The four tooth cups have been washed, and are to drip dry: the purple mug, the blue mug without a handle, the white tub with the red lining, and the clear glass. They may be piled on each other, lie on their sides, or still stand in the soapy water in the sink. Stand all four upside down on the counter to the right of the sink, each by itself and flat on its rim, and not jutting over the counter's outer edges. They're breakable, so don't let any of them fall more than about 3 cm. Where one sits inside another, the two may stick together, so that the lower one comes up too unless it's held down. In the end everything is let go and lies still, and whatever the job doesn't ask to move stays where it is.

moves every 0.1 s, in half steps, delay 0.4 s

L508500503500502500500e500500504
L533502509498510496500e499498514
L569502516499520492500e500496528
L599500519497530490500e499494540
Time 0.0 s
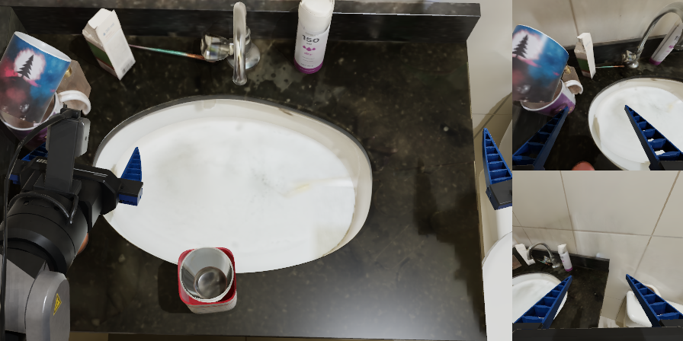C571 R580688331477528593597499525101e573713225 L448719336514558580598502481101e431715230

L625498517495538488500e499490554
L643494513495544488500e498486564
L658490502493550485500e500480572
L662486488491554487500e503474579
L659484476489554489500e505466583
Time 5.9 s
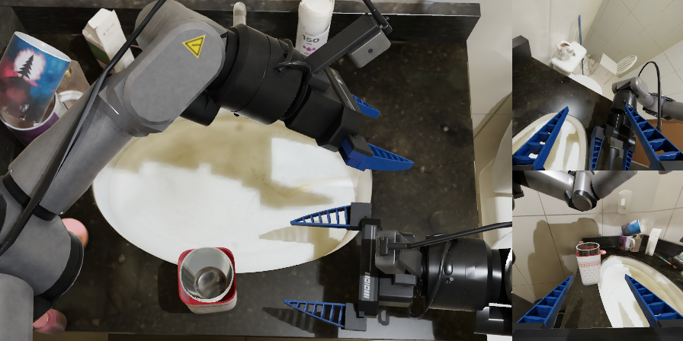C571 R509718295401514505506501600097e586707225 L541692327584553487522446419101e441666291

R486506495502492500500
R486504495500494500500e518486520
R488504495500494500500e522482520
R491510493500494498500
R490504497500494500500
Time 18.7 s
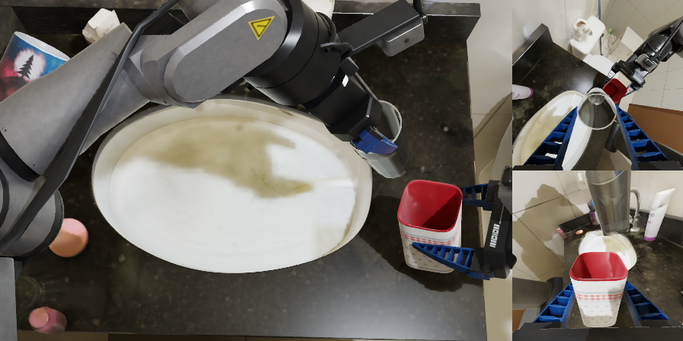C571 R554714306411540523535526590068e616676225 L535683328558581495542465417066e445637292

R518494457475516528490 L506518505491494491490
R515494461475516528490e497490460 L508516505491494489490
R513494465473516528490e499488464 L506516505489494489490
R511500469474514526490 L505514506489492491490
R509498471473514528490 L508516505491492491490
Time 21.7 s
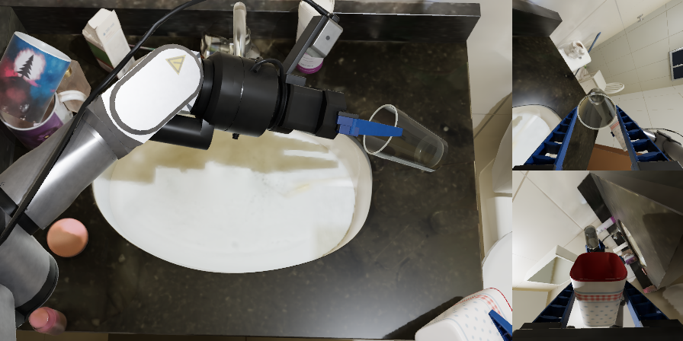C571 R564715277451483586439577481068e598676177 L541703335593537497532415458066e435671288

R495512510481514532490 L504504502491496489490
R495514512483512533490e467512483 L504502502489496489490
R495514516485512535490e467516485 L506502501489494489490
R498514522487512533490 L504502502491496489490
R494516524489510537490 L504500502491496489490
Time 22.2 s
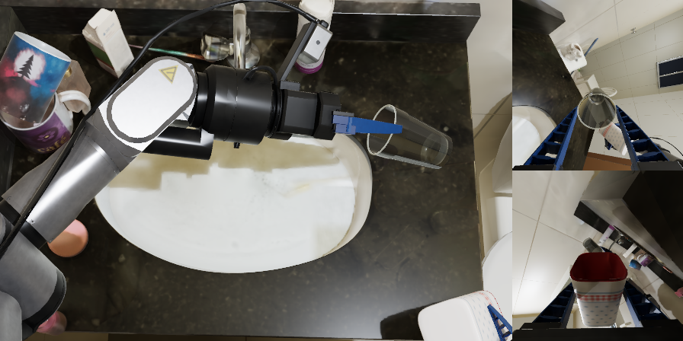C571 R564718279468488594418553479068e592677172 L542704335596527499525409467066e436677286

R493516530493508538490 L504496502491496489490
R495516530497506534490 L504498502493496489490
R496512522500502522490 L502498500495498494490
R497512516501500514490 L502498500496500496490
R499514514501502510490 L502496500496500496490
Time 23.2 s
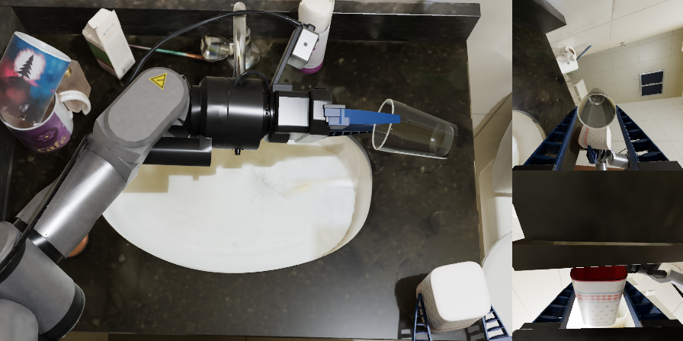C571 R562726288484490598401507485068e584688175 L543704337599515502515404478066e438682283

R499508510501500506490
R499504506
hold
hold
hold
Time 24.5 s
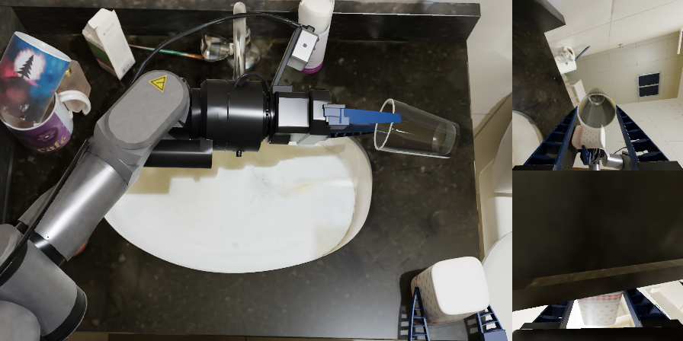C571 R562729290485487598401501485072e584691178 L543704337599512502513403480066e439683283

R508472449501498490500
R508482457501498492500
R511470445501496488500
R515448423504494480500
R523436424506492472500
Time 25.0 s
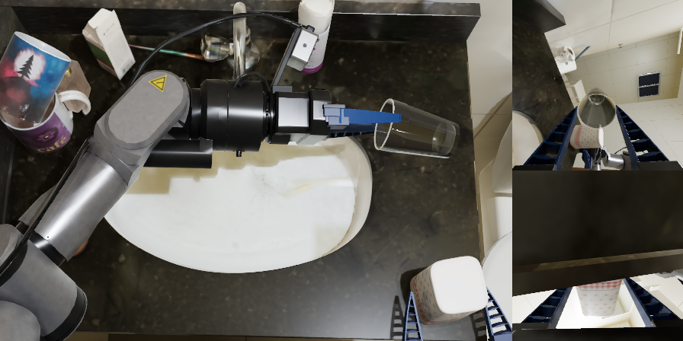C571 R563725285484486598401504484088e585686174 L543704337599512502513403480066e439683283

R525430440509490469500
R524430480509490465500
R523436514509492465500e519452494
R520436542511490465500e524470506
R519438554511488465500
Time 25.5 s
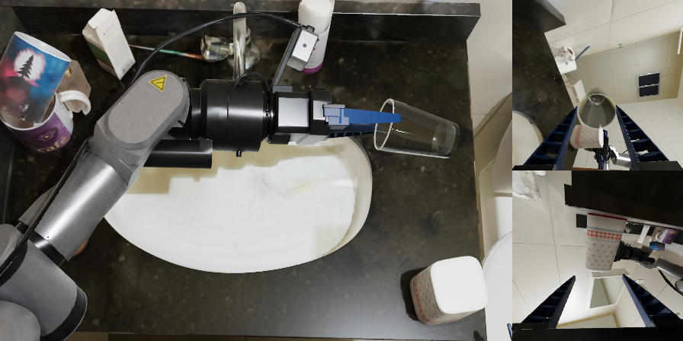C571 R567711270475484596405523479088e590672168 L543704337599512502513403480066e439683283

R512438571511486465500
R511442583511484467500
R505454581513482469500
R500470572511482469500
R500484546506488478500
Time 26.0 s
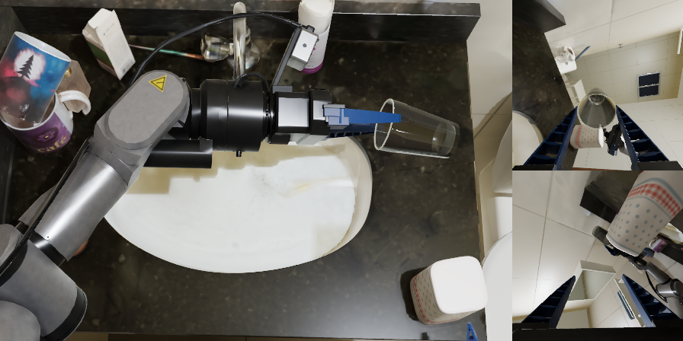C571 R572695281462485591419552474088e599662171 L543704337599512502513403480066e439683283

R498492542506488478500e528504543
R499500554506484472500e535504559
R499500560509480469500
R495506556509480467500
R491516555509480469500
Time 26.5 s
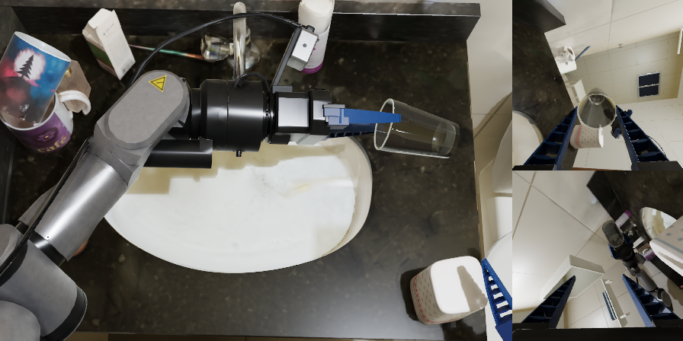C571 R573689297447490584437571469088e610660185 L543704337599512502513403480066e439683283

R487522559509480469500
R479530558509488471500
R473532554510494477500
R476534544507496485500
R485522531507498491500
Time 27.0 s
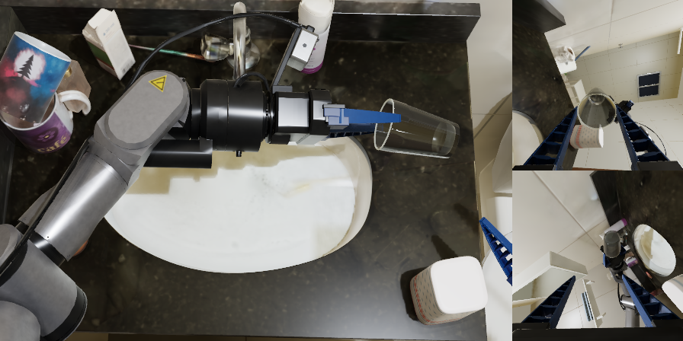C571 R572692312432501573465587466088e618661202 L543704337599512502513403480066e439683283

R486518523505500492500
R484520521505502494500
R484520517504504496500e490534505
R489516513
R491510511502502498500
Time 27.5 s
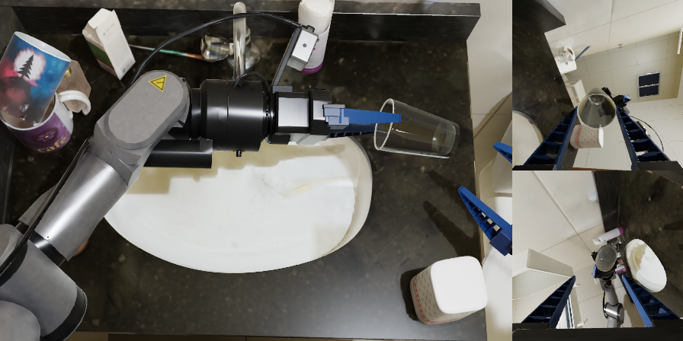C571 R566700322430506571479593471088e619667213 L543704337599512502513403480066e439683283

R495510510
R495512508
R495512508502502498500
R495510510
R495510508502502498500
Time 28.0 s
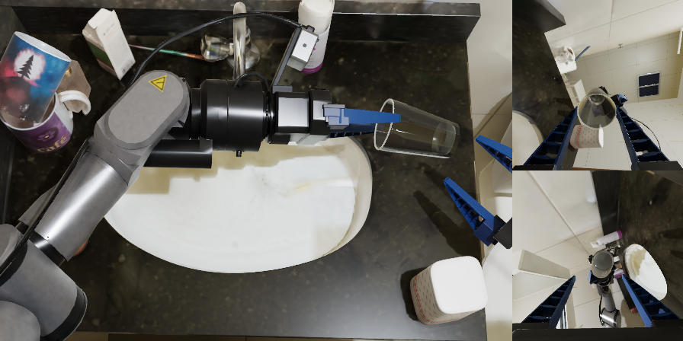C571 R564703325432506573480594473088e618671215 L543704337599512502513403480066e439683283

R497506506
hold
hold
hold
hold
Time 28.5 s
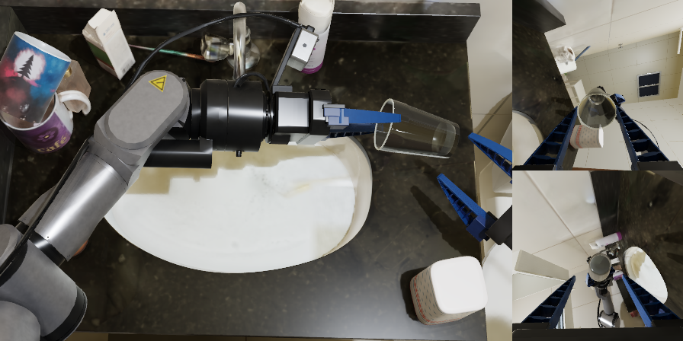C571 R562705326433505574480595475088e616674216 L543704337599512502513403480066e439683283

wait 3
R485502515
R473504528
R470502527
R476502524502502502500
R487500513
R489500509
R489500511
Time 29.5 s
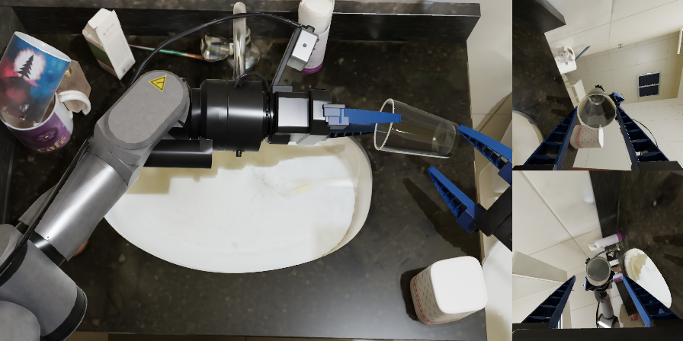C571 R558706331433506574481595475088e615677219 L543704337599512502513403480066e439683283

R489500513
R491500511
R491500509
R491502509
R491502509
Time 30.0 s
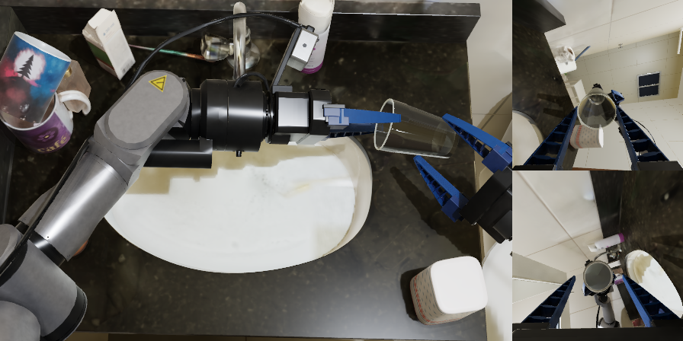C571 R555707334434505575480595476088e614679222 L543704337599512502513403480066e439683283

R494500505
R496500502
hold
hold
hold
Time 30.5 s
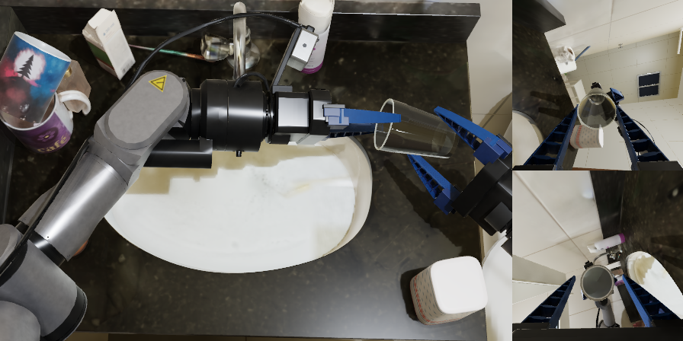C571 R553707336434505575480595476088e614680224 L543704337599512502513403480066e439683283

hold
R500498500500502502460
R500498500500500502460
R500500500500500500460
R502502500500500500478
R502502500498500500479
R502502500500500500479
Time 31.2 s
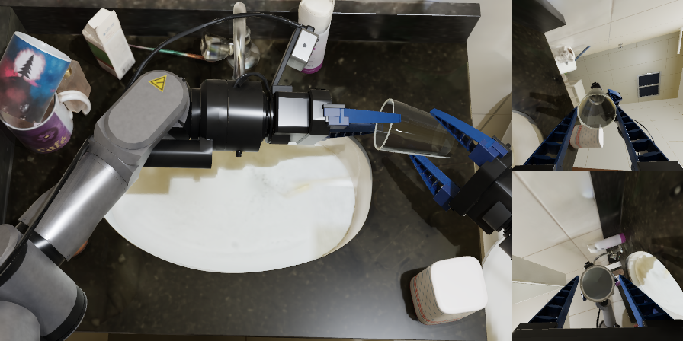C571 R553707336434504575479595476056e613681224 L543704337599513502513403480066e439683283

R500502500500500500479
hold
hold
hold
hold
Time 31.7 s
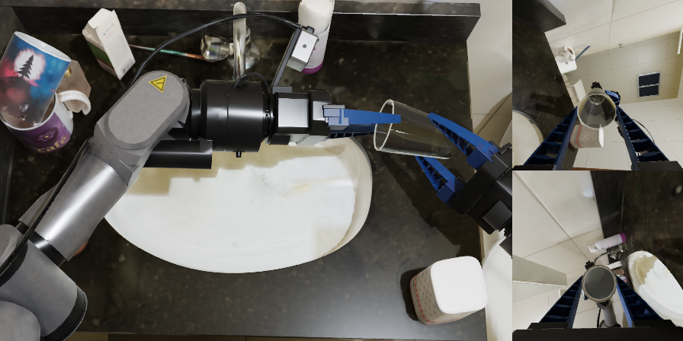C571 R553707336434504575479595476055e613681224 L543704337599513502513403480066e439683283

L502498502498500498536
L502498502498500498536
L500502500500500500526
R500494500 L498506498500500502507
R500494500 L498506498
R498496500 L498506500
L500504500
hold
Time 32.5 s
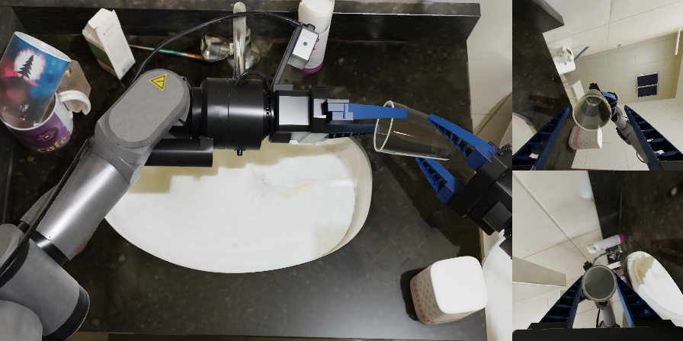C571 R553708336434505575479595475055e613681224 L543703337599511502512403480100e439683283

hold
R514496501503498494490 L492502501503500514500
R528496504503494486490 L484504503506498529500
R543496514506492478490 L475500506509498535500
R545496518508488475490 L476502502507500539500
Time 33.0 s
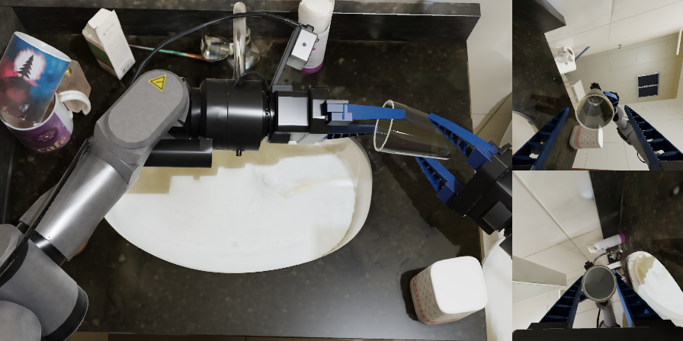C571 R553707336434505575479595476055e614679225 L543704337599512503512403480100e437681284

R542498524507488470490 L474502504507502539500
R540498528507490468490 L474500504507502539500
R531500531509490469490 L470500503505502539500
R523504532509490469490 L470498501505506539500
R515504535507490468490 L466498501501506538500
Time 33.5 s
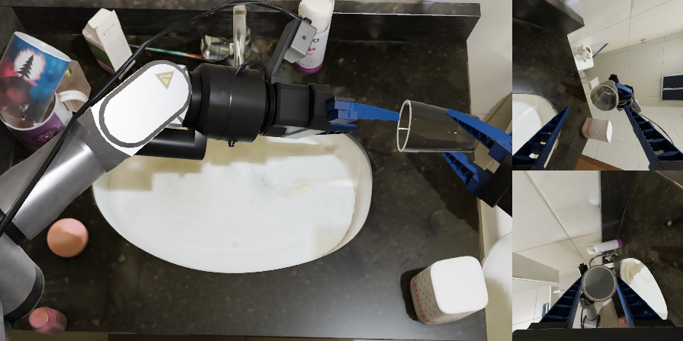C571 R562707339429514569500598479055e616673230 L538706338591542504542412478100e431669288

R511502539507490466490 L462496501497504538500
R506504541509490467490 L454494502495504538500
R504504543509492469490 L452494500495506538500
R500506542507492468490 L446492503499502538500
R498506542507492468490 L441490505501500538500
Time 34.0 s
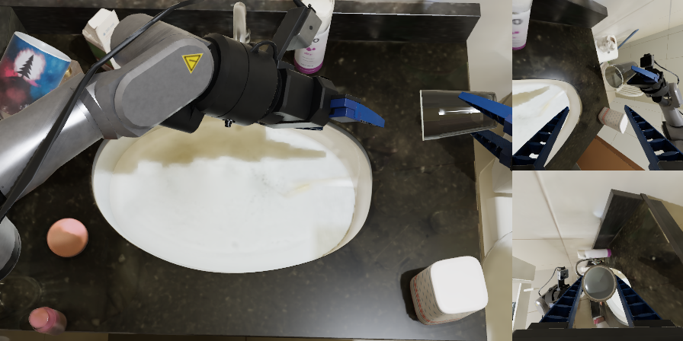C571 R568709347430533563533594488055e616665241 L527707337568574500572434476100e434651292

R498506542507492468490 L437488509505498539500
R499508540507492468490 L437488509507496539500
R497506540509492469490 L433488508509498537500
R495508540507492468490 L431488510509496537500
R495508538507492468490 L431488512511496537500
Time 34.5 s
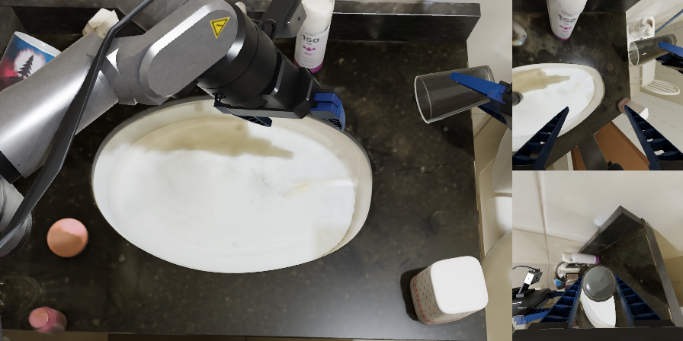C571 R568713356436548560558582496055e614661251 L513706338541591498589460477100e441640292

R495506538509492469490 L431486512511496537500
R495508534507492468490 L431486510511496535500e517456487
R493508530507490468490 L431484512511496535500e519456488
R494500520506494482490e486502517 L455486510508498523500
R494502518503494484490e487504515 L459488510508500521500
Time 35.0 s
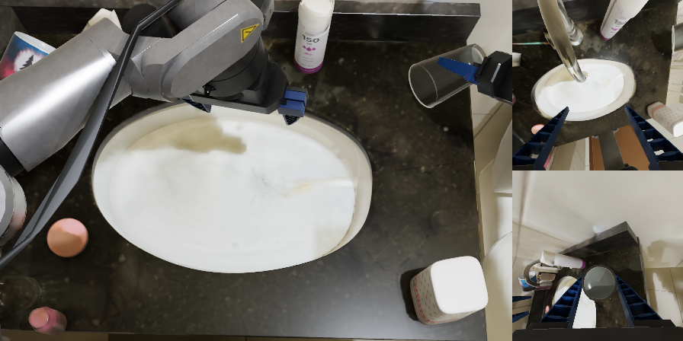C571 R568717364448563558579561505055e609658260 L494703340507600507598495479100e444630291

R496510518504492476490 L440486515510498529500
R493504515504494482490 L455488512506498523500
R493500513504492482490 L457486514506500521500
R497508514504490476490 L440480519510500527500
R493506511504492482490 L450482516508500523500
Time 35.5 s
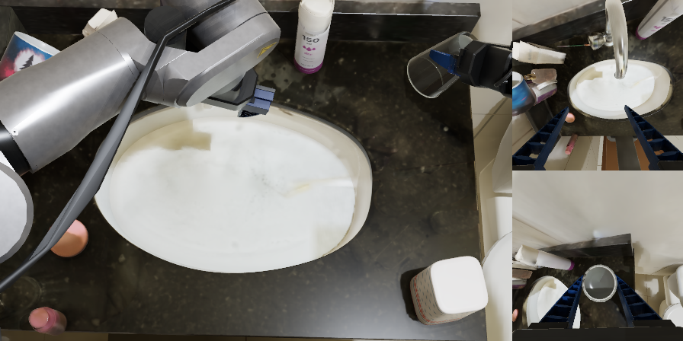C571 R567720369459571557590541513055e605656265 L479700343481597515596522482100e447624289

R495504508504492482490 L452484516506502523500
R497504508504492478490 L440482521508502525500
R493504507504490480490 L440482521508500523500
R494504505506490482490 L438488519506500521500
R496504504506492482490 L434494518504500520500
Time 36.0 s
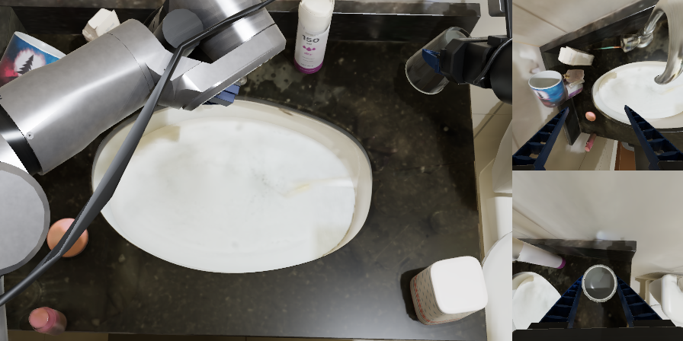C571 R567722371469577557595522521055e602654269 L465696348459589522588544484100e449622288

R496502504505492484490 L436496517502498518500
R495500506505494488490 L453500510501498512500
R496500504505496490490 L461502509499498508500
R496498504505496490490 L463506507499498506500
R498498504505496492490 L467506505
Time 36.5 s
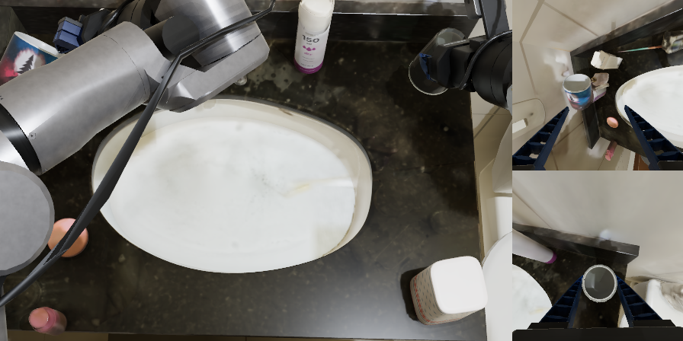C571 R566723372477579557596507529055e600653271 L450693353445579526579559486100e448622288

R498496504505496494490 L476506504500498504500
R500496502502498496490 L482506504
R502496504502498496490 L484504503
R502496504 L486502503500500502500
R500498502502498496490 L486502503
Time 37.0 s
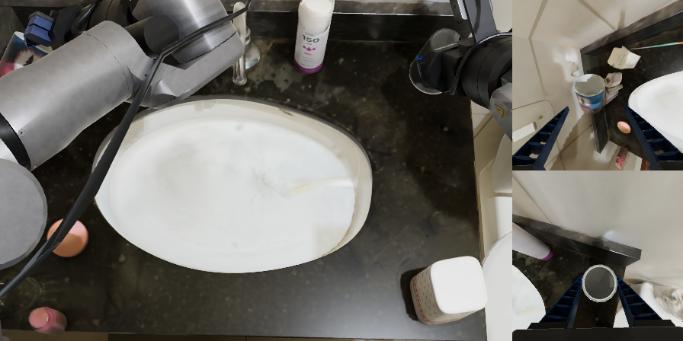C571 R565724372481579559595499532055e600652272 L441694354440576525576564487100e446623289

L488504503
R500498502502500496490 L488504503498498502500
R502496504 L492504501
Re500508498
Re502508498
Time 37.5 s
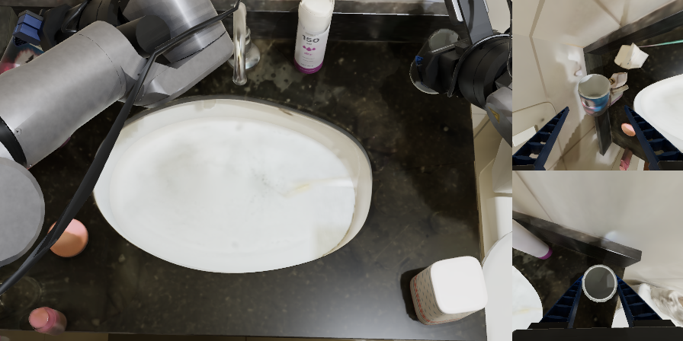C571 R565724372482579559594496534055e600652272 L438695355439575525575565487100e446624289

hold
hold
hold
hold
hold
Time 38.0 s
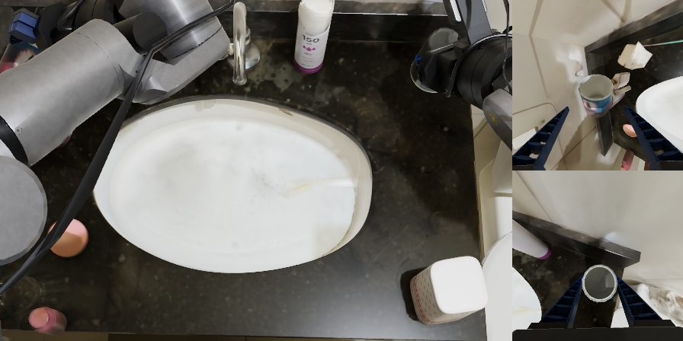C571 R566724372483579560594495533055e600653272 L437695355438575523575565487100e446625289

hold
hold
hold
hold
hold
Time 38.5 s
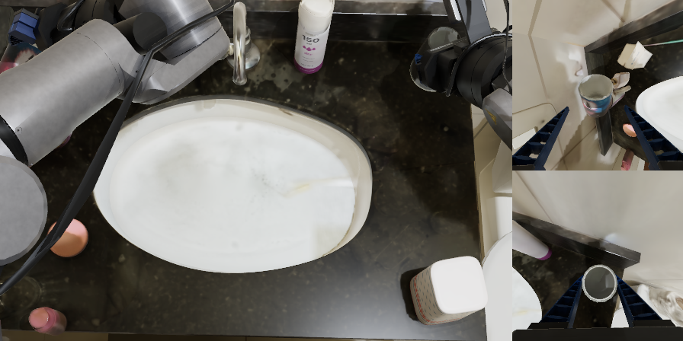C571 R565724373483578560594495533055e600653271 L437695355438575523575565487100e445625290

R500508500502498500490 L481520506502502500500
R500514500 L467536511
R498512498 L471528506
R498508500502500502490 L477524506502502500500e467522505
R498508500 L477526508e463524505
R498508500 L480530502
R498506500 L486520505502502498500
R498504500 L490512505
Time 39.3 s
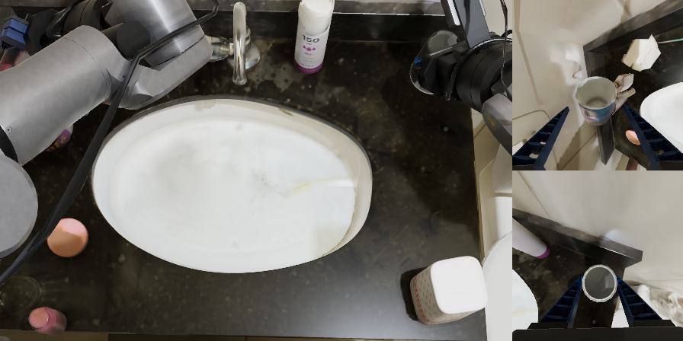C571 R565726373483577561594494534055e600654271 L432701358438574526574566487100e442628290

R500504500 L490510503
R498504500502500500490 L492510505
R498504500 L490510505
R498504498 L490508505e484512501
R500502500 L490508505e482512500
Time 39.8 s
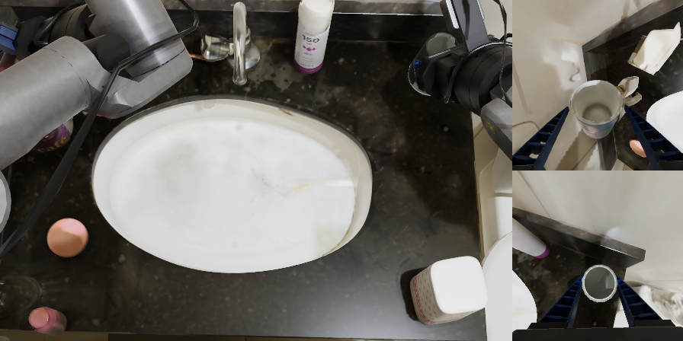C571 R565727373482577561594495534055e600655271 L428706358439575526574566487100e437631291

R500504500 L492510503502502498500
L494504503
hold
hold
hold
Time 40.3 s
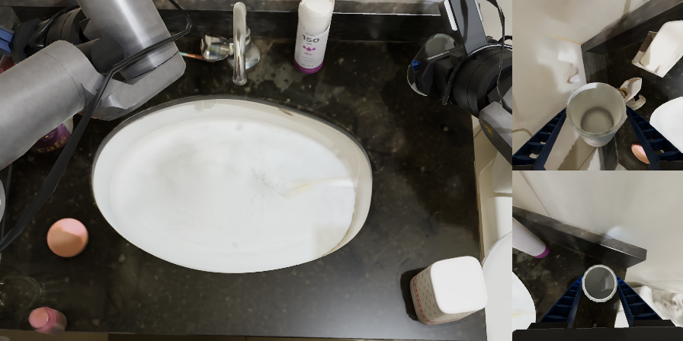C571 R565728373482577562594494534055e600655271 L425709359439574527574566487100e435634291

hold
R500500502502500502540 L500500500500500500460
R500500502502500502540 L500500500500500500460
R502502498500502500537 L502500500500500500474
R502500500500502500518 L500500500500500500482
R506480480497500506506 L500500500500500500482
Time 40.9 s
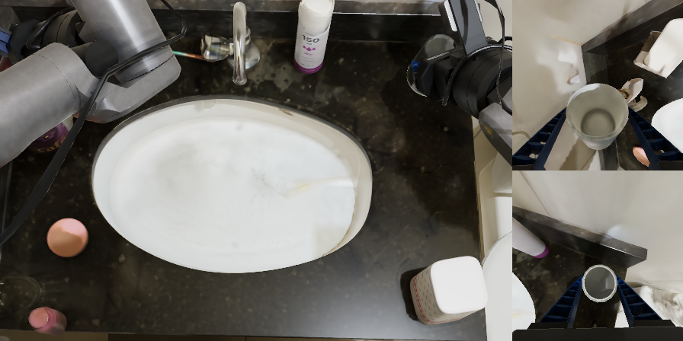C571 R565728373482576562594495534064e600655271 L425709359439574528574566487086e434633291

R513458461497500514500 L500500500500500500482
R518450451499498516500 L510486503496500500490
R515456447500496518500 L520474504494500499490
R512460451501496516500 L524468506496500500490
R508478457505492514500 L543474496493504491490
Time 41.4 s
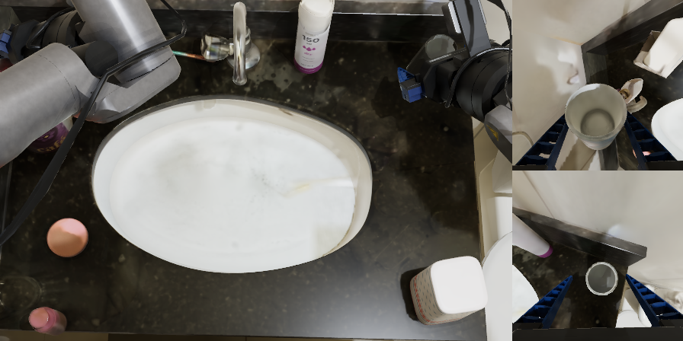C571 R566724369478576561594500534100e604653267 L425709359439574528574566487079e435633291

R499492464511486515500 L562480485491508485490
R499504464509488513500 L566480484491508483490
R497506466509492515500 L564488477492504481490
R491506467511494517500 L566494476492502479490
R491510465511496517500 L569496474492502477490
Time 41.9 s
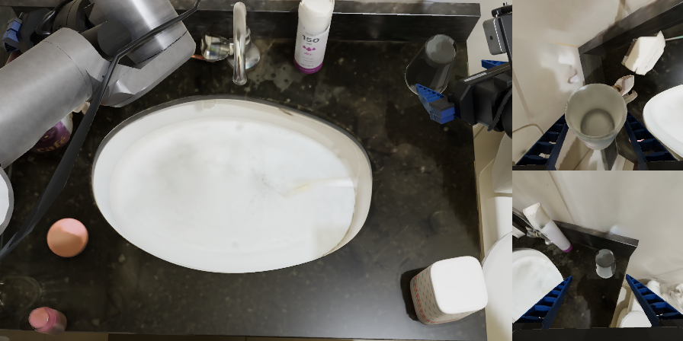C571 R567716357462569561590512543100e613648255 L434703358444579524577561480079e438632291

R496508476507498511500 L544496484497500486490e508478495
R496506476505502510500 L544496484497498486490e512478495
R488500471511502517500 L554494479493498483490
R485506463510500519500e510548449 L571498474492498479490
R492510473503502512500 L544496484495498486490
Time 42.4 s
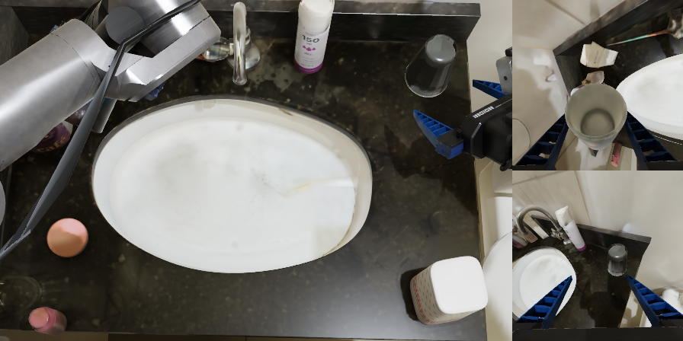C571 R565716349449558564585519550100e618652245 L450703352459589519586544474079e440629290

R492498473505500514500 L544496484495496486490
R487484467511498517500 L558498479494494479490
R488490457510498521500 L571498474492496475490
R492496471505500512500 L543498486495498486490e510486495
R493482469505498512500 L543498488497496486490e512486495
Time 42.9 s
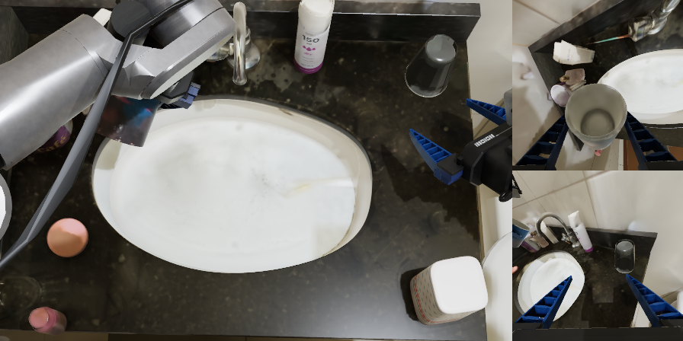C571 R561714344442545568581524553100e619660235 L462702346472595513592530475079e442626290

R486460459511492517500 L556494485496492480490
R488464455510494519500 L564494481494494477490
R483462460508498519500 L565494486494492475490
R475454460508498519500 L572494484492492473490
R477462466507498515500 L559494487494494477490
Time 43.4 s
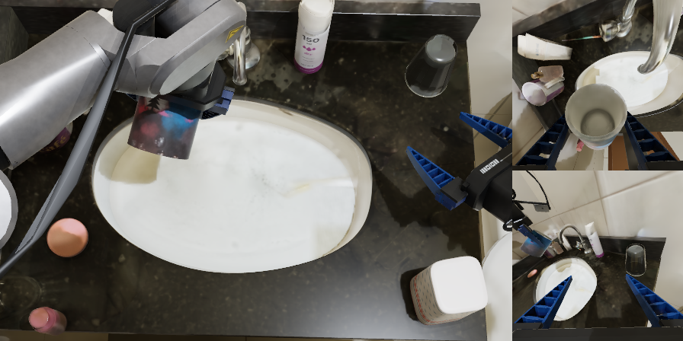C571 R558708334434530569575530559100e619669224 L477702341489599507597512478079e443625289

R491484483501500506500 L559494489494492475490
R498498496 L569492490492490471490e500500500
Re494510497 L551492494496492478490e502496498
Re494510497 L548492498496490480490
L563488495492488471490
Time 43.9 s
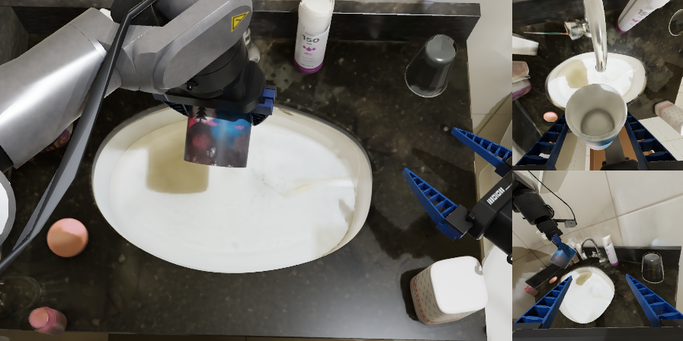C571 R553700326429516569570535563100e616675214 L495701337514599500598486486079e443627290

L547492496496492480490
L546490498496490478490
L564486500493486469490
L570486498491486465490
L568488500491486465490
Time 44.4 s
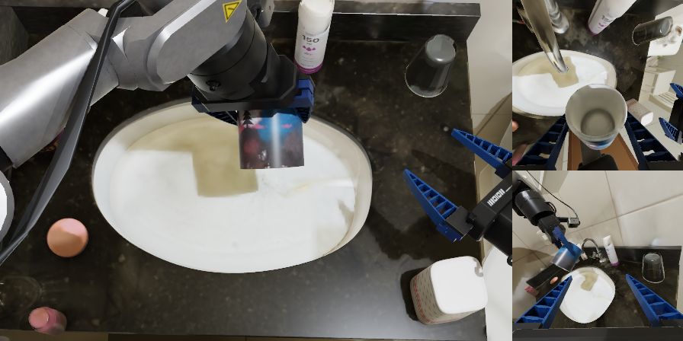C571 R554700326430517569570536562100e616675213 L507699336531595498595469494079e442629290

L562492499489484467490
L560496501487484469490
L556500501483484468490
L554502501481484468490
L544506504481484470490
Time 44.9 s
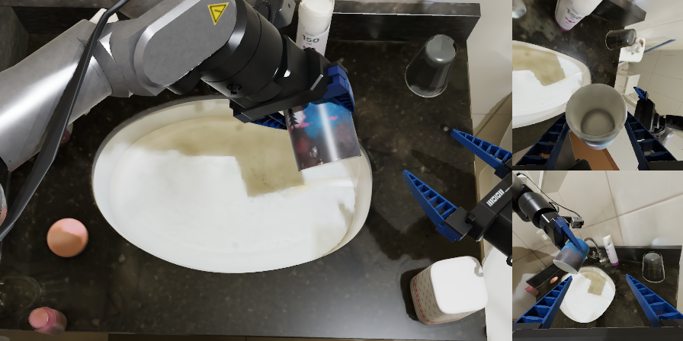C571 R553700326430517569570536562100e616676213 L524697336558581497581443510079e440635292

L542508504478486472490
L534514505476486474490
L530516507474486474490
L521522508472486475490
L518524506470486477490
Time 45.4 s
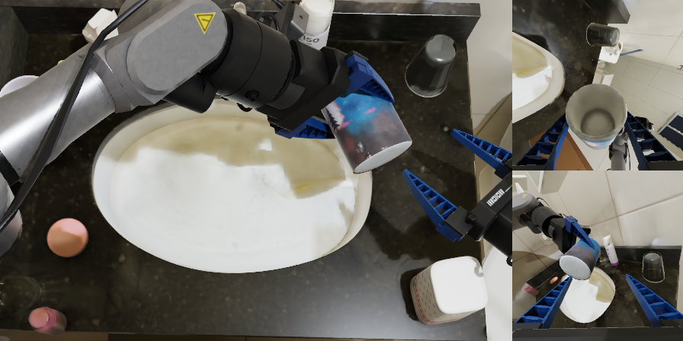C571 R554700326430517569570536562100e616676213 L537698337578563494561427531079e439646293

L514522505470484479490
L512518505473484482490
L508508505483490488490
L508506503483488488490
L508504503479484486490
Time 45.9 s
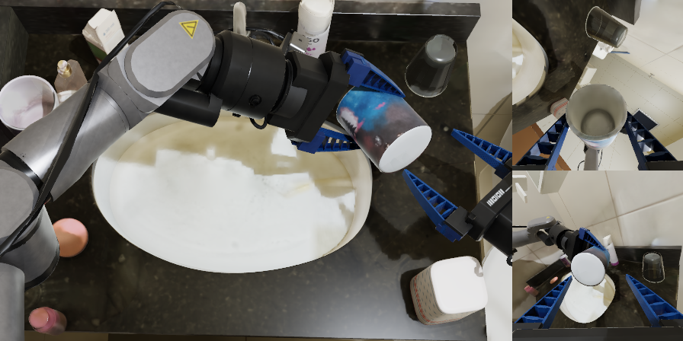C571 R553700326430517569570536562100e616676213 L542704338590543492540428556079e442660292

L504508498483488490490
L502502502481486490490
L504500500475480488490
L502502498473474490490
L501498494475474492490
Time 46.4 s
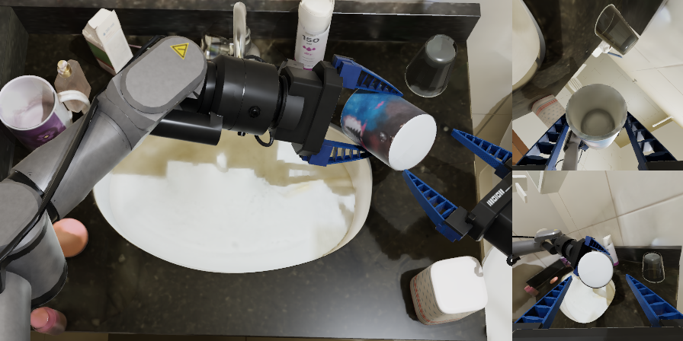C571 R553700326430517569570536562100e616676213 L544708338595532497524436573079e439668290

L497494492476476494490
L497496492478478496490
L499496494488488499490e480482502
L501498494e494484503
hold
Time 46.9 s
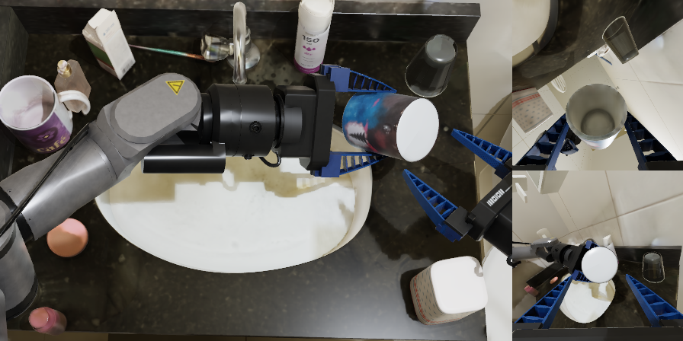C571 R553700326430517569570536562100e616676213 L544707338596527513501454589079e431671288

hold
hold
hold
hold
hold
